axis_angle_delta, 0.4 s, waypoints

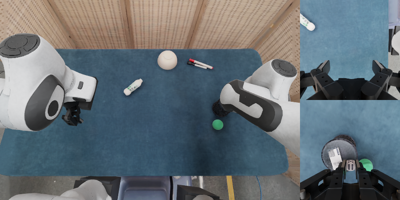R 460 -331 130, -1 1 -100, -91 -42 1, 17. L 322 261 296, -4 0 -100, -100 -1 4, 85. Camera 167 7 873, 35 4 -94, 12 -99 0

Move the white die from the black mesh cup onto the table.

right position: -0.2 0.7 3.1; rotation: -0.22 -0.89 0.40 0.5; gripper: 0.0
